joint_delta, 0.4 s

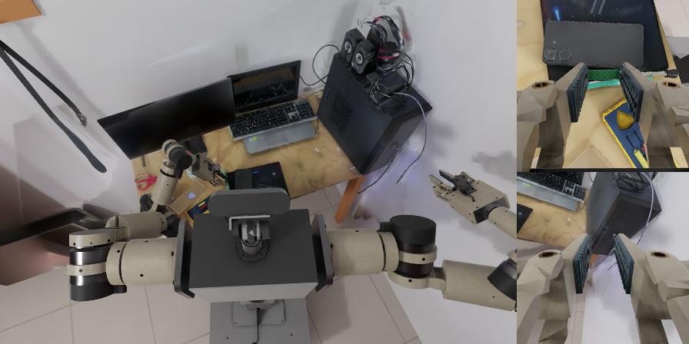R joints 130 26 -26 -118 -38 -113 -149, 174 -517 509, 79 4 -62, 31 -88 35, 21. L joints -116 -112 122 -101 -21 113 38, 406 119 110, 2 -49 -87, -100 -4 0, 29. Camera -188 -18 1236, 49 -1 -87, -5 -100 -2

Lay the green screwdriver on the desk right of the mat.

R494505499505501503509499 L500500500498500497494471
